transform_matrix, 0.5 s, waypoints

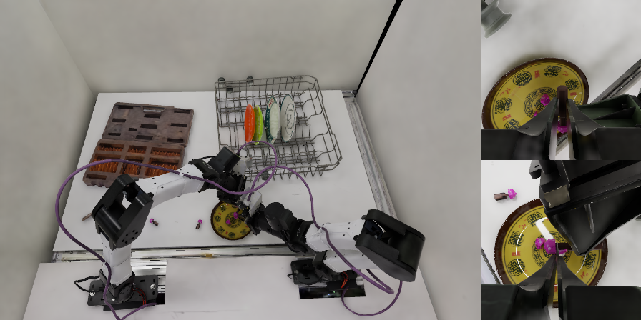R 187 -65 59, 57 71 -42, 78 -62 1, 2. L 226 -64 67, 3 -54 -84, -50 -74 46, 11. Camera -166 -9 984, 52 -7 -85, -10 -99 2
right matrix: 0.250 0.781 0.573 0.187 0.332 -0.625 0.707 -0.065 0.910 0.014 -0.415 0.059; gripper: 0.002
left matrix: 0.867 -0.497 0.027 0.226 -0.406 -0.738 -0.539 -0.064 0.288 0.457 -0.842 0.067; gripper: 0.011

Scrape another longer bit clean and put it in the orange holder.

right matrix: 0.209 0.862 0.462 0.154 0.353 -0.507 0.787 -0.043 0.912 -0.002 -0.410 0.060; gripper: 0.000
left matrix: 0.857 -0.513 0.052 0.232 -0.398 -0.722 -0.566 -0.071 0.328 0.464 -0.823 0.072; gripper: 0.000
